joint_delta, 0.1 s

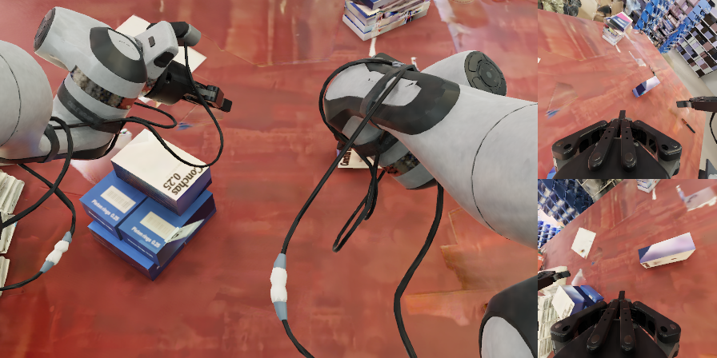R joints 36 3 -25 -133 49 156 -19, 594 -162 206, 39 36 -85, -11 -89 -43, 0. L joints -4 22 -9 -107 -59 140 60, 680 55 207, 26 -67 -70, -53 -70 47, 0. Camera -13 -47 953, 58 2 -82, 3 -100 0

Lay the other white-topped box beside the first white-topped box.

R456560491567579448372500 L484511467486411595563499
